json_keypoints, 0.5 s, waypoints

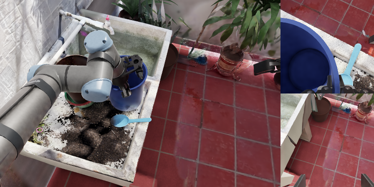R 376 -377 421, 48 -3 -88, -2 -100 3, 87. L 485 57 204, 11 -24 -97, -98 -17 -7, 13. Camera 1 42 884, 57 -4 -82, -7 -100 0
{"right": {"points": [318.4, -373.2, 525.8, 376.9, -323.5, 419.2, 375.1, -430.5, 422.0]}, "left": {"points": [471.9, 85.4, 320.0, 469.1, 54.0, 203.0, 501.1, 59.6, 205.3]}}

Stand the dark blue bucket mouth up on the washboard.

{"left": {"points": [471.1, 84.7, 309.4, 474.4, 54.6, 192.8, 494.1, 58.0, 194.2]}}
